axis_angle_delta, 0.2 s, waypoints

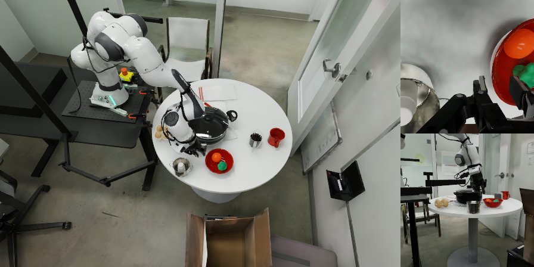R 555 -331 112, 36 6 -93, 93 10 37, 30. Camera 607 -929 1171, -5 57 -82, 99 10 1

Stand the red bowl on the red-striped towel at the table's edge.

position: 2.2 -0.7 -3.3; rotation: -0.87 -0.46 -0.21 1.1; gripper: 3.0
